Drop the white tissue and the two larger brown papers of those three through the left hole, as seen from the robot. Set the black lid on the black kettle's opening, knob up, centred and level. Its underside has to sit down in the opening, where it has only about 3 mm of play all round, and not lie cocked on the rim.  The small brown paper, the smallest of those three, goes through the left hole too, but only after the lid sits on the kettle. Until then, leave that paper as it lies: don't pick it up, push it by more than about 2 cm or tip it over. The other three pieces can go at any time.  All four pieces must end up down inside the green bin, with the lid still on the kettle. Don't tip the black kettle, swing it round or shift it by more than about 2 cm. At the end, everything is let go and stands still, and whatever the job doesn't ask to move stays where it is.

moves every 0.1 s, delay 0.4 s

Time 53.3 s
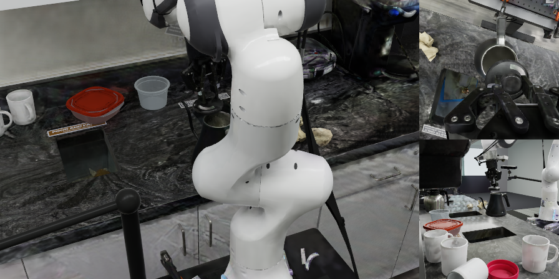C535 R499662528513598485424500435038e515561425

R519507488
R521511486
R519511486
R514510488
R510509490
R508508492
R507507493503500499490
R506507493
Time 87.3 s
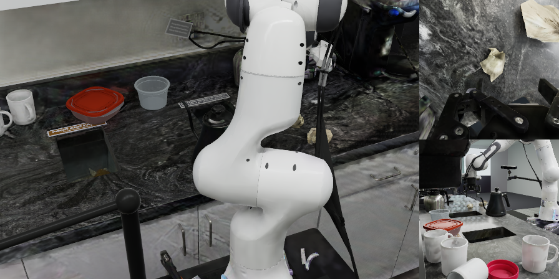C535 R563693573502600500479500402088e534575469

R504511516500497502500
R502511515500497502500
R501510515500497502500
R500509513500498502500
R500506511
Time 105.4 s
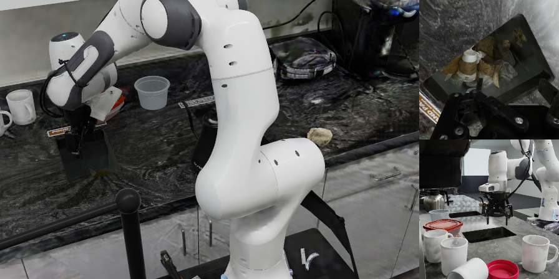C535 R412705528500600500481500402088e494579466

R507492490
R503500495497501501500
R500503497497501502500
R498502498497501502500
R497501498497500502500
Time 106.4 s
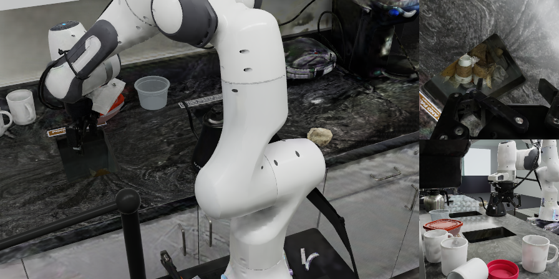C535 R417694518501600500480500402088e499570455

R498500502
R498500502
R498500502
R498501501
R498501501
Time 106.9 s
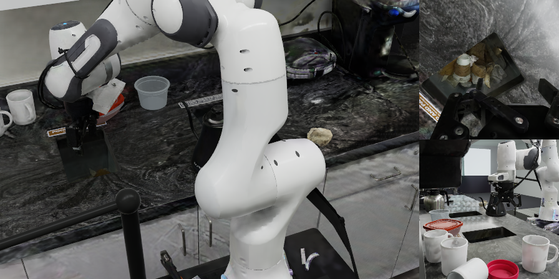C535 R417694518500600499481499402088e500570455

R499502501
R499502500
R499502500
hold
hold
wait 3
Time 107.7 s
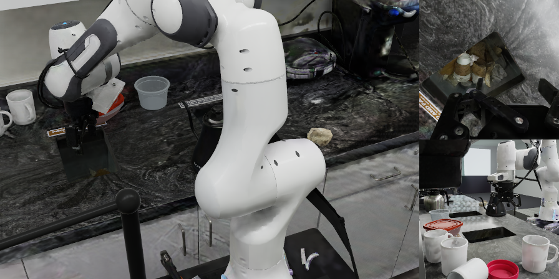C535 R416694518500600499481499402088e499571455

hold
hold
hold
hold
hold
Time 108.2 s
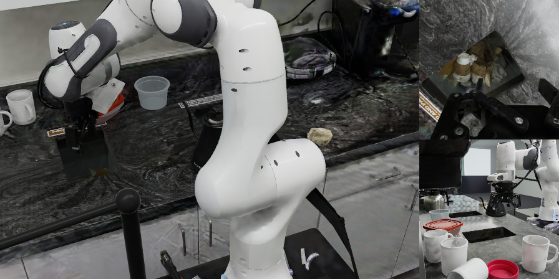C535 R416695518500600499481499402088e499571456

hold
hold
hold
hold
hold
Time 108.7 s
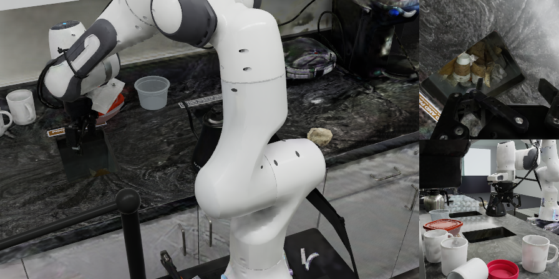C535 R416695518500600499481499402088e499571456

hold
hold
hold
hold
hold
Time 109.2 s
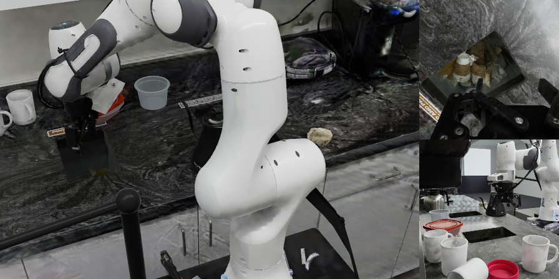C535 R416695518500600499481499402088e499571456

done
